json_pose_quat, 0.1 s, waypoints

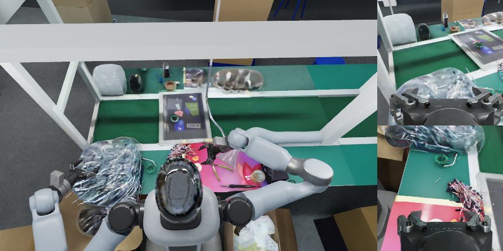R 342 -109 164, 2 58 -82, 99 7 8, 80. L 293 459 254, 75 -29 -59, -36 -93 0, 103. Camera -135 -13 1352, 50 -3 -86, -4 -100 1
{"right": {"position": [0.342, -0.109, 0.164], "rotation": [0.195, -0.642, -0.704, -0.233], "gripper": 0.080}, "left": {"position": [0.293, 0.459, 0.254], "rotation": [0.082, 0.876, -0.164, 0.446], "gripper": 0.103}}

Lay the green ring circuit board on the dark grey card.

{"right": {"position": [0.344, -0.049, 0.134], "rotation": [0.196, -0.597, -0.749, -0.208]}}
